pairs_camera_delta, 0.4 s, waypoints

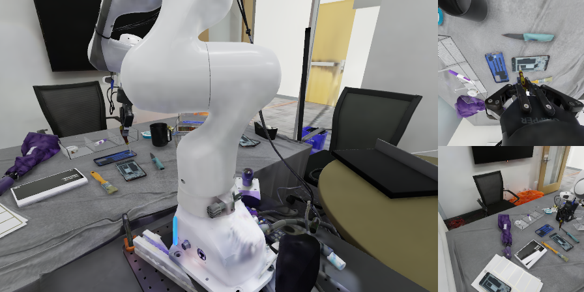R -368 -55 882, -19 94 27, 52 33 -79, 18. Camera 433, 0 -92 -38

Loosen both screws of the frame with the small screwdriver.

position x=-15 y=+17 z=+26 rotation rx=-5.9 ry=-4.0 rz=+6.3 grip=-18
